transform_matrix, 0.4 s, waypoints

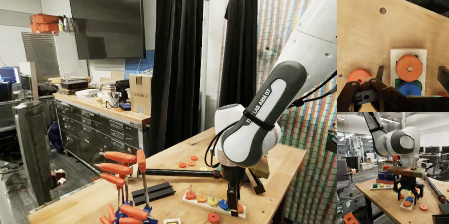R 346 -79 25, -16 -5 -99, -36 93 1, 74. Camera 132 450 497, 68 -68 -26, -71 -71 -1
matrix: -0.918 -0.363 -0.159 0.346 -0.359 0.932 -0.053 -0.079 0.167 0.008 -0.986 0.025; gripper: 0.074

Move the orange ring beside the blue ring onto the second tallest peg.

matrix: -0.922 -0.361 -0.141 0.344 -0.357 0.932 -0.053 -0.079 0.151 0.001 -0.989 0.028
